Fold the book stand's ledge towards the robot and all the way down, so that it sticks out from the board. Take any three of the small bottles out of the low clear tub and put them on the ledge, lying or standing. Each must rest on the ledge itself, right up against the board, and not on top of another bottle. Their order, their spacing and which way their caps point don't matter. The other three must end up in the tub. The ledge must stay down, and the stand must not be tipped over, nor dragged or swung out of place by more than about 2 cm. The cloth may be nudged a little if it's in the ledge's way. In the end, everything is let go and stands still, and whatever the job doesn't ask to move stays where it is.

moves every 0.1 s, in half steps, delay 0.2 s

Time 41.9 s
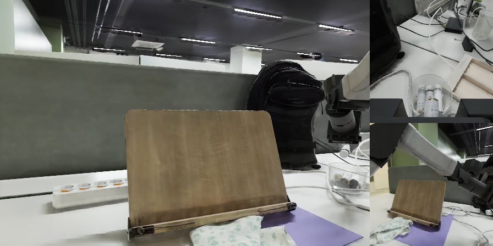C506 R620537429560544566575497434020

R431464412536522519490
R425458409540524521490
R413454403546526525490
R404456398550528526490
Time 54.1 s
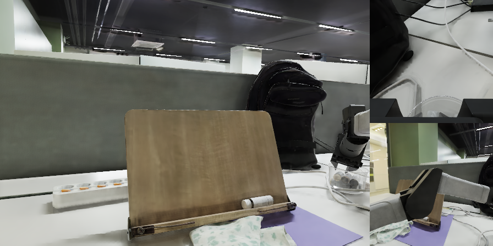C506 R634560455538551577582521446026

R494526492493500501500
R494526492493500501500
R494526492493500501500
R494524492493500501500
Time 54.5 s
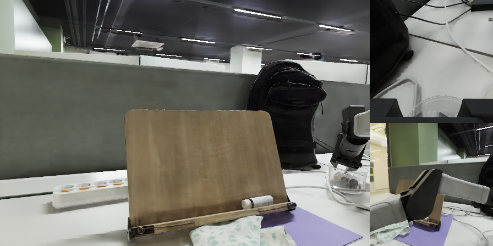C506 R634560455538551577582521446026

R494524492493500501500
R494524492494500502500
R494524492494500502500
R495522491494500502500
R495520491493500504500
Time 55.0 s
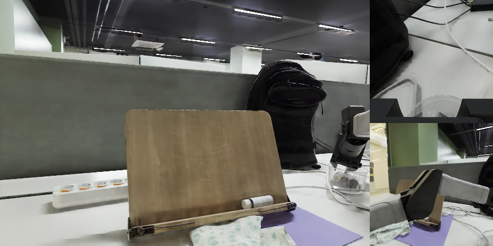C506 R634560455538550577581521446025

R494520489493498504500
R494520489491498505500
R494520489491498505500
R496518488493500504500
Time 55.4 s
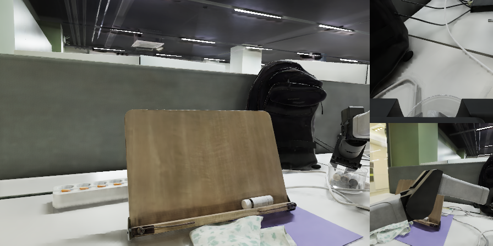C506 R634560455539550577581521446025

R497518490493500504500
R498518491494500502500
R498518491494500502500
R496516493494500502500
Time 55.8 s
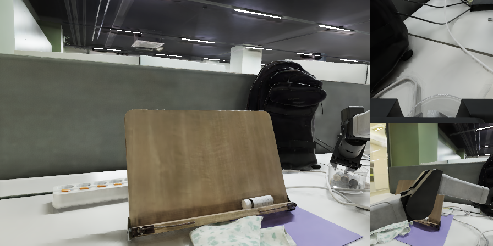C506 R634561455538551577581521446025

R496516493
R498516491
R498516494
R498514494
R498512494
R499514496
R499514496
R500514497
R500514497
R500512497
R500510497
R500510497
R500510497
R500512497
R499516496
R499518496
R501520494
R501522494
R501522494
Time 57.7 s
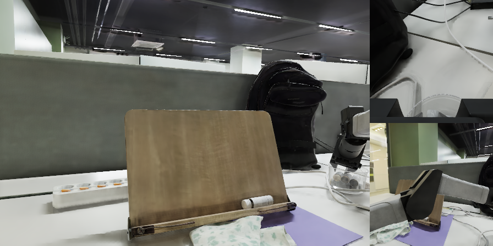C506 R634561455538552576581521445025

R501522494
R501522494
R501520494
R501520494
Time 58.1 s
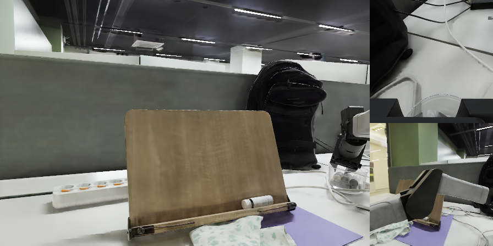C506 R634561455538552577581521445025

R501520494
R501520494
R501520494
R501520494
R501520494
R501520494
R501522494
R501520494
R501522494494498499495
R502524496493496495495
R503524497492496491500
R500524500494494489500
R500524500494492487500
R501526502493492485500
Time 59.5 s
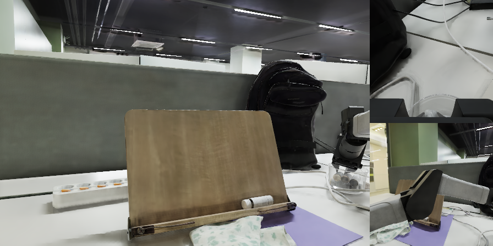C506 R634561454539552576582518446019

R503526500494494487500
R502526499495496491500
R502524499495498494500
R502524499
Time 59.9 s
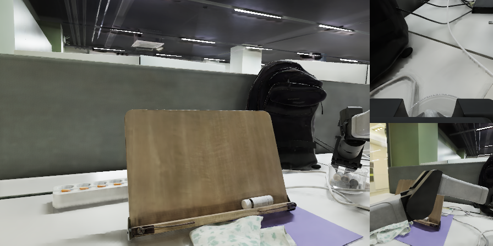C506 R634561455539551576584513448020

R502524499
R503524497
R502524499
R502524499
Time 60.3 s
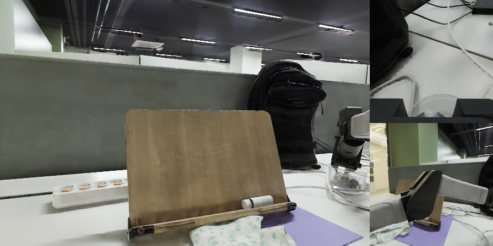C506 R634561455540551576584513448020

R502524499
R502524499
R502524499
R502524499
R502524499
R503524497497498497493
R503524497497498497493
R502524499497498497493
R503524497496498498489
R503524497496500498493
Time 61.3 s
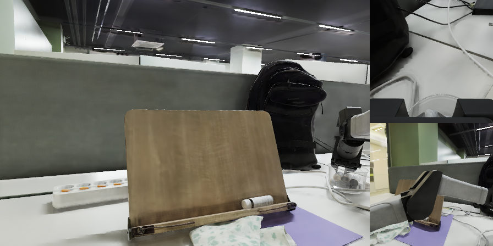C506 R634561455540551576584513448018

R503524497496500498490
R503524497496500498493
R503524497496498498493
R503524497
